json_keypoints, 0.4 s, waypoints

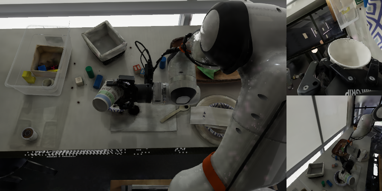R 395 311 131, 0 100 7, -41 6 -91, 82. Camera -2 171 870, 46 0 -89, -1 -100 -1
{"arm": {"points": [394.9, 191.1, 123.0, 416.1, 307.7, 177.1, 373.9, 313.9, 84.7]}}

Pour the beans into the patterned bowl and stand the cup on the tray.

{"arm": {"points": [389.4, 193.9, 137.6, 406.0, 310.3, 193.8, 373.0, 316.9, 98.0]}}
